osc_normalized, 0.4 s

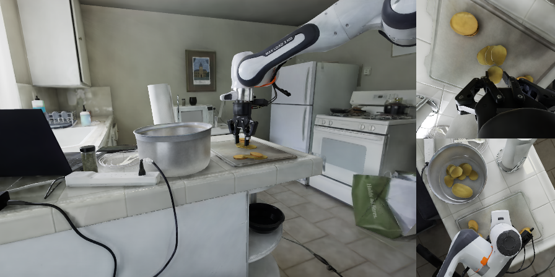R 707 -25 41, 0 1 -100, -100 5 0, 45. Camera 219 692 243, 67 -71 -21, -73 -68 -3

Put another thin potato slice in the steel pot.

[-0.001, 0.006, 0.002, 0.000, 0.000, 0.000, 0.20]
